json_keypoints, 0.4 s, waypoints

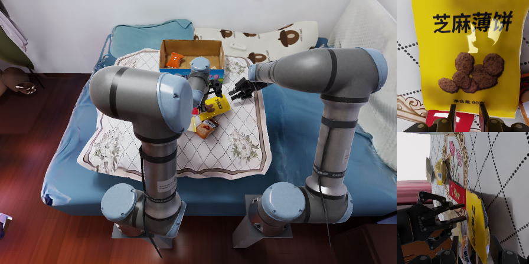R 558 -158 69, -26 89 -38, 4 -39 -92, 40. L 508 3 23, 7 2 -100, -96 -28 -7, 30. Camera -192 -9 931, 53 2 -85, 0 -100 -2
{"right": {"points": [589.6, -264.3, 115.4, 557.2, -146.4, 97.0, 559.7, -169.5, 41.8]}, "left": {"points": [499.9, 0.3, 143.2, 484.4, -3.8, 21.7, 532.0, 10.1, 25.3]}}

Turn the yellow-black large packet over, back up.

{"right": {"points": [589.6, -264.5, 115.3, 557.2, -146.5, 97.0, 559.6, -169.7, 41.7]}, "left": {"points": [499.7, 1.1, 145.1, 484.0, -3.2, 23.6, 531.8, 10.9, 27.2]}}
